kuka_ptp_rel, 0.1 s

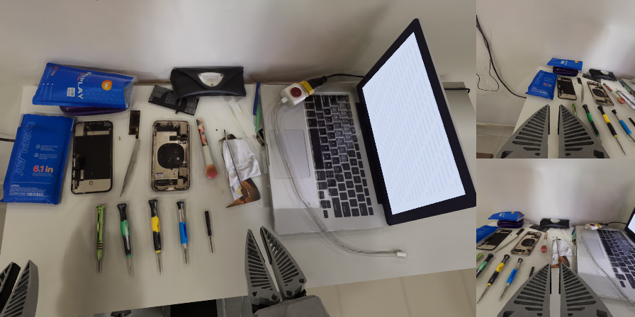R joints -129 -17 -18 -155 10 -46 -22, 407 -110 91, 86 12 -50, 14 -99 0, 15. L joints 143 4 -10 -154 -21 34 0, 387 240 95, 88 -8 -46, 1 -98 17, 17. Camera 369 -2 609, 32 -16 -93, -10 -99 13

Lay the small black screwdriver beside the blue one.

END
